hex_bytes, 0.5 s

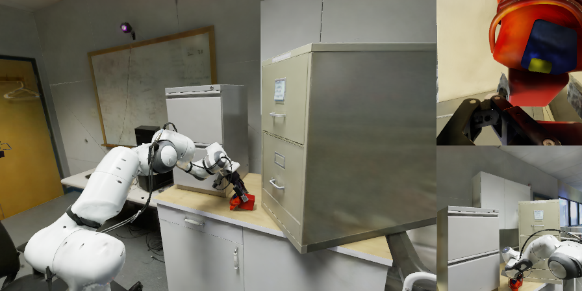R 130 576 1072, 52 85 -7, 16 -2 99, 73. Camera 633, -1 24 97, 100 5 0

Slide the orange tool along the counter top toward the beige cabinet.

7FF7FF8028097F58012CE
